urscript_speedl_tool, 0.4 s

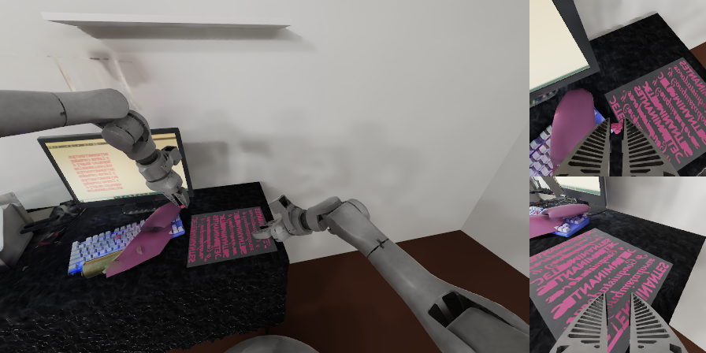R -23 589 596, -61 64 46, 60 0 80, 39. L -297 472 615, 9 93 35, 97 -1 -25, 19. Base. Camera 608, 0 51 86, 100 0 0

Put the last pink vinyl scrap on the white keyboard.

speedl(in_tool([0.000, 0.000, 0.000, 0.00, 0.00, 0.00]), a=5) # right
rq_move(171) # right
speedl(in_tool([-0.064, -0.094, -0.025, 0.04, -0.01, -0.12]), a=5) # left
rq_move(219) # left
set_base([0.000, 0.000, 0.000])
